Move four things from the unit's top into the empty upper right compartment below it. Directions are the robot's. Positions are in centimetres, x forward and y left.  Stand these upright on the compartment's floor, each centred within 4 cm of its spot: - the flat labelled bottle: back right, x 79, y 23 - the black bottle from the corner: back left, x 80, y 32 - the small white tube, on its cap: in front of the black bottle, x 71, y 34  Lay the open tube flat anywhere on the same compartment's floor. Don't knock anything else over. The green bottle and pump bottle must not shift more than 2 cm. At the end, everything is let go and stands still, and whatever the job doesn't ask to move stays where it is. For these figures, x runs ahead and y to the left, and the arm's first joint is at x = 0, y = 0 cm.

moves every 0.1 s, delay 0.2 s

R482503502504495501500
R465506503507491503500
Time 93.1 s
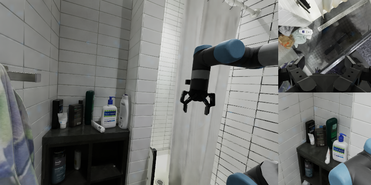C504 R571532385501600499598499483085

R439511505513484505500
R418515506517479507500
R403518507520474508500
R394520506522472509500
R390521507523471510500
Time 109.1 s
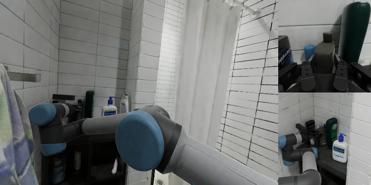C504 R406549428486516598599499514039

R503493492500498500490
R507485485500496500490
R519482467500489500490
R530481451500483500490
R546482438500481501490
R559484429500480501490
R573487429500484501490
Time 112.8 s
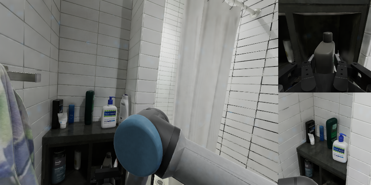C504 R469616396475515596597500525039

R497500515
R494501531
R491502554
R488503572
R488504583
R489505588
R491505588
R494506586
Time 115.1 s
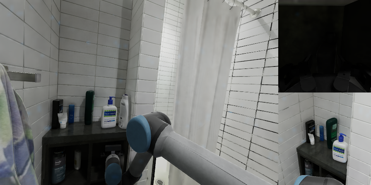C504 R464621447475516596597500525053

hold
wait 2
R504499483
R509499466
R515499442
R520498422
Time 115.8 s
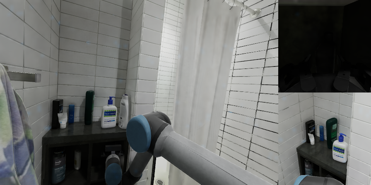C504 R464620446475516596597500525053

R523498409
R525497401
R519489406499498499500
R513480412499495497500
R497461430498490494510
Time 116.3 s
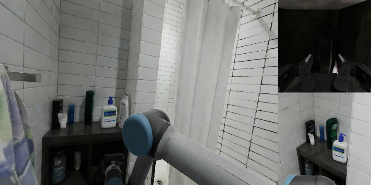C504 R469620426475516596597500525053

R483445444497486491510
R469429459496481488510
R459418469495478486510
R453412475494476485510
R451408477494475484508
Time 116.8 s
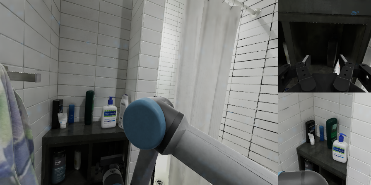C504 R469610404468519593594495533061

R450407478494474484508
R450406479494474484508
R450406480494474483509
R450406481494474483508
R450406482494474483508
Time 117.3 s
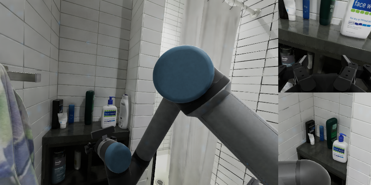C504 R453579396448532579579482559071

R449406483494473483508
R444408490493472483507
R440410497493471482506
R432421511492470481506
R427430524492468480506
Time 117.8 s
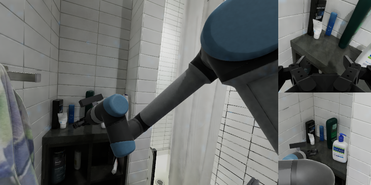C504 R437552391436548560555475579079

R423446540492468480500
R422460552492468481500
R425474559493470482500
R428485562493472483500
R438492557494476485500
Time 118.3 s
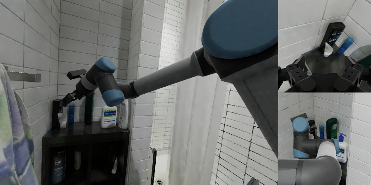C504 R414533399432566534521473594085

R446496551495480487500
R460499540496485490500
R470501530497489493500
R481503520498493495500
R489504512498496497500
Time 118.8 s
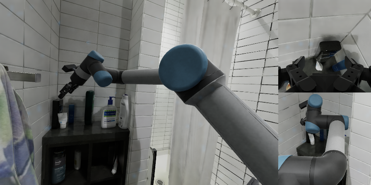C504 R396529416437577514494478597085

R494504507499498498500
R497504504
R499504503
R499504502
R500503502
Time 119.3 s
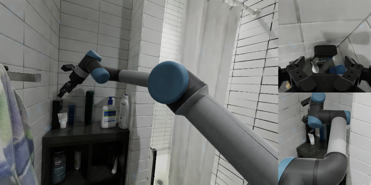C504 R392528419439579510489479597085

R500503501
hold
hold
hold
hold
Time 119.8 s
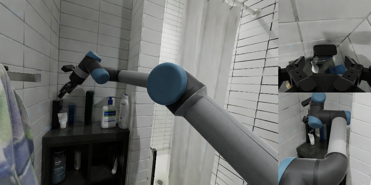C504 R392529420440579510489479597085

R493509501500499500500
R486518501501498500500
R480524502502497500500
R477528502502497500500
R478526501
R480523500
R483519499
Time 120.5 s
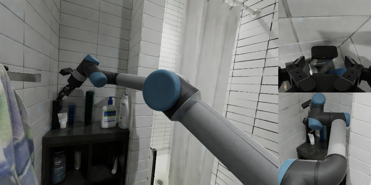C504 R388535421439579509487479597085

R486516499
R490511498
R493506498
R496503497500500500460
R497500497500500500460
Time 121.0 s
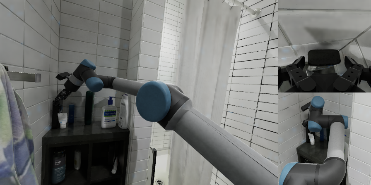C504 R384541421439579509486478597085

R498499497500500500460
R498499497
R498499497500500500460
R499500498500500500460
R499500498500500500460
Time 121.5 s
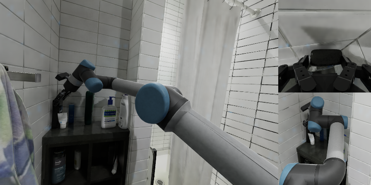C504 R383541421439579509486478597067

R500500499500500500460
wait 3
R503486501
R507472501501500501490
R508447502504500504490
R509424503507500508490
R513414502508502510490
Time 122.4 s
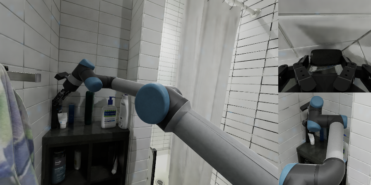C504 R383540420439579509486478597067

R516410500509504511490
R531426490506512507490
R544442480502519504490
R562462467498528500490
R576477456494534497490
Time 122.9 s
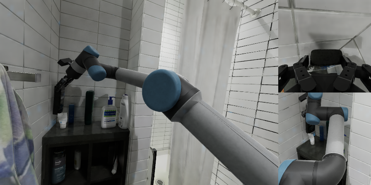C504 R387518420434573517492471595067

R585495457493536495490
R590509462492535495490
R586530481494528496490
R581546499496522497490
R571557515498514498490
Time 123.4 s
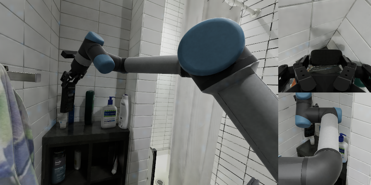C504 R408513409445577533522476594067

R563562526499509499490
R552559529500505500490
R543553528500503500490
R530542521
R520532515
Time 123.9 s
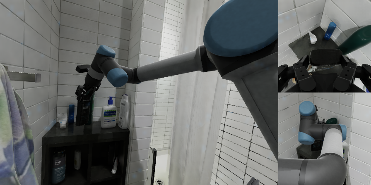C504 R428531412452579538535478591067

R512520510
R507511506
R505506504
R503503503
R502502503500501500518
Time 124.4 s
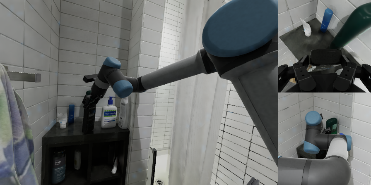C504 R434540415453579539536478590067

R502501503500501500518
R502501503500501500518
R501501502500500500518
R501500502500500500515
hold
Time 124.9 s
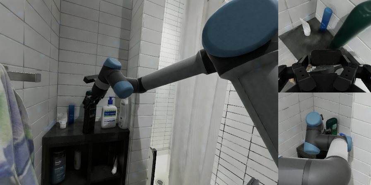C504 R434541416453579539537478590078

hold
hold
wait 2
R503501496499505506500
R507502494498510512500
R510503490499519520500
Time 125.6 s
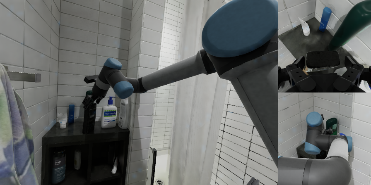C504 R435541416453579539537478590085

R513503488499526526500
R513504486501532528500
R511505485503536528500
R507508484506539525500
R503511484508542522500
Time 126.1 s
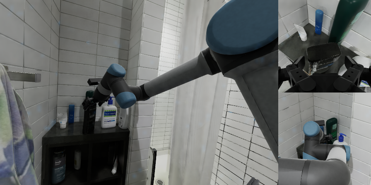C504 R437543414447570549558487581085

R498515486511544517494
R495518487512545513494
R492520491514546510494
R490521493515546508490
R489521497515545506492
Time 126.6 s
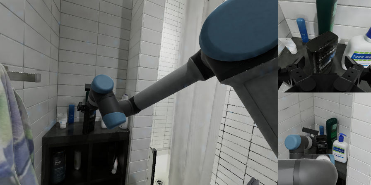C504 R438547411462555575588497547082

R489521500515543504493
R489519502513537503485
R490517503512532502488
R492513503510524501492
R493509503508518501492
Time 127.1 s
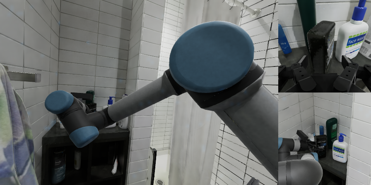C504 R436554411499542591600498502072

R495505501506512501500
R496502500504507501500
R497500499502504500460
R498499498501502500460
R498498498501501500460
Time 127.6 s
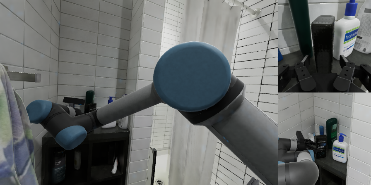C504 R434557412516535592599499483064

R498498498
R498498498501500500460
R498499498500499500465
R499499499500499500469
R500499500500499500469
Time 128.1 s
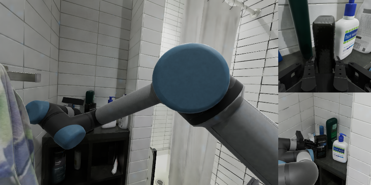C504 R434557412517534592598499482031

R500500500500500501469
hold
hold
hold
R509490501
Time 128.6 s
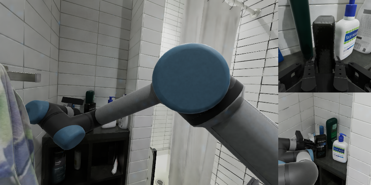C504 R434557412517534593598500483031

R517478501500499500490
R528473494500493500490
R537472487500487500490
R548477474500477500490
R557483463500468500490
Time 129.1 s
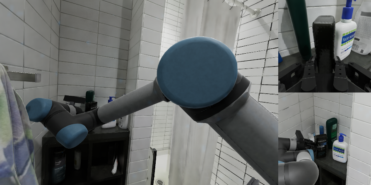C504 R436555411516534593599500483031

R563488455501462500490
R567491450501458500490
R564503453502460500490
R559514457502462500490
R547537469502469501490
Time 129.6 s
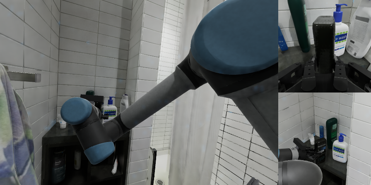C504 R451551401489536593599500512031

R536557480501476501490
R525576492501482501490
R517589500501487500490
R512598506501490500490
R510602509501492500490
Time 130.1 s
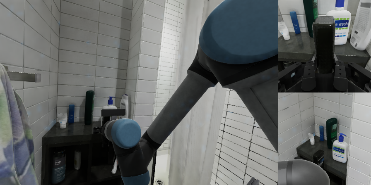C504 R466564391456535583589500546031

R509605510500493500490
R508606511500494500490
R507602511500494500490
R506598512500494500490
R504586513500495500490
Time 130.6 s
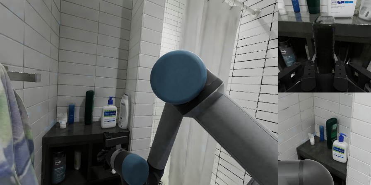C504 R468594393449535579584500554031

R502574515500496500490
R499556516
R498541517
R498525514
R498514510
